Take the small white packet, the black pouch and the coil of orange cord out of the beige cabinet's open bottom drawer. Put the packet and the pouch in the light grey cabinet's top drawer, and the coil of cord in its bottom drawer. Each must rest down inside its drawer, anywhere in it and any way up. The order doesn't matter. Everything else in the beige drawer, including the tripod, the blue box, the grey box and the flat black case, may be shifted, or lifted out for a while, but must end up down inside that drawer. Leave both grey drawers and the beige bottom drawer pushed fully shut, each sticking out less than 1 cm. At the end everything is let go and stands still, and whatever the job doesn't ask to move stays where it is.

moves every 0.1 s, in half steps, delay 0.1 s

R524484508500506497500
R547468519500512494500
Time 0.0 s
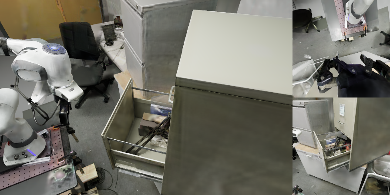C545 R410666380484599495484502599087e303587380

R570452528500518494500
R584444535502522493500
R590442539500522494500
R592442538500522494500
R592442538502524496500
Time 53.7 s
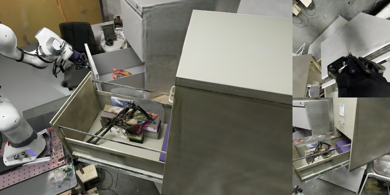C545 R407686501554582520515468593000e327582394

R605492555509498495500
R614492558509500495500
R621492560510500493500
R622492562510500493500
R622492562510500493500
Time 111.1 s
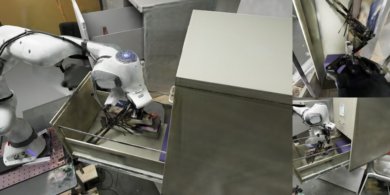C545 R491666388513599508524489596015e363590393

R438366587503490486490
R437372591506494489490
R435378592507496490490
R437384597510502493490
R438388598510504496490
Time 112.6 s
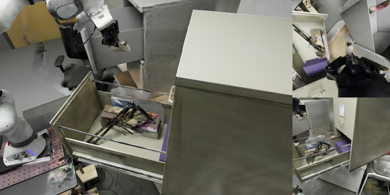C545 R465610447524591535530459586015e338583390

R467446577511516512490
R467448579508518512490
R468452581508518512490
R471454584508520514490
R475460585506522516490
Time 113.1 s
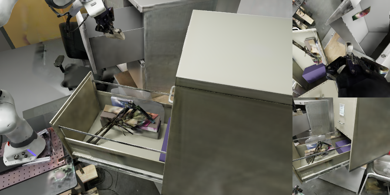C545 R458602462524589539540455580015e338583392

R477464587505524517490
R479468590503524519490
R479472590502526520490
R481476588502528520490
R484480589499530520490
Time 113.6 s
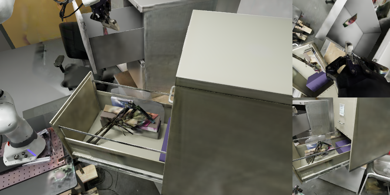C545 R452597479520589540555456571015e342584397

R484492586496532522490
R482502584493536525490
R486522573490540528490
R487538566487542531490
R492556548483542532490
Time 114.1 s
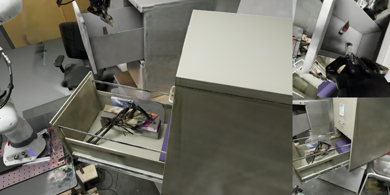C545 R446600495512592536575467558015e349586405

R496568537480542532490
R499576523479542530490
R498580515479540530490
R497580508479538530490
R494580505479536530490
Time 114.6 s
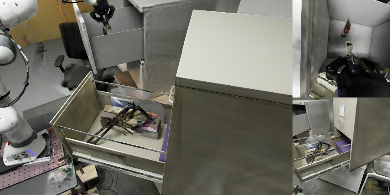C545 R444617501499597525591490541015e357590412

R491580505478536529490
R490580507479536530490
R488580508478534529490
R488580508479532527490
R488578508476528525490
